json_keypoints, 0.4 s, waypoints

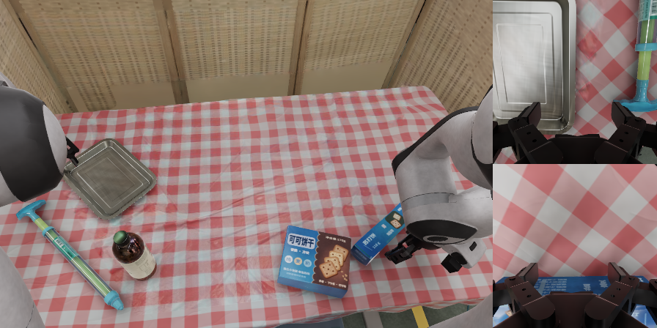R 306 -406 21, 18 13 -98, -57 82 0, 85. L 563 448 91, 3 -1 -100, -67 74 -2, 85. Camera 13 18 837, 58 -7 -81, -11 -99 1
{"right": {"points": [285.1, -421.1, 138.2, 336.1, -449.1, 20.9, 276.2, -363.0, 21.2]}, "left": {"points": [560.1, 449.0, 210.6, 528.4, 486.9, 89.4, 598.4, 409.2, 92.0]}}

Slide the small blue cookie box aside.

{"right": {"points": [309.8, -415.7, 135.2, 359.0, -446.1, 17.7, 300.9, -358.6, 17.6]}, "left": {"points": [627.7, 458.0, 208.6, 592.1, 495.6, 88.3, 663.3, 418.7, 88.8]}}
